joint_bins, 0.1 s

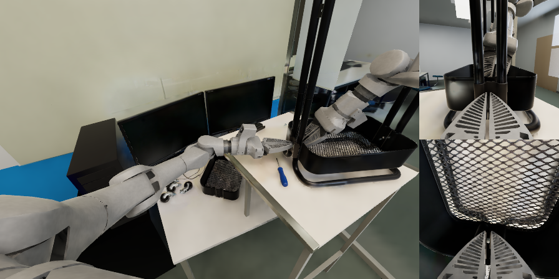R joints 61 -39 -141 -61 -123 -20 -61, 643 -176 106, 8 50 -86, -95 -21 -22, 8. L joints 7 23 55 -54 -45 -13 -53, 638 -131 105, 22 -97 -7, -98 -22 0, 3. Base. Head 13 36. Camera 46 35 547, 79 22 -58, 20 -98 -9

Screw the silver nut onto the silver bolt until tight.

128 128 128 129 128 127 127 23 128 128 128 128 128 128 128 7 128 128 128 128 128
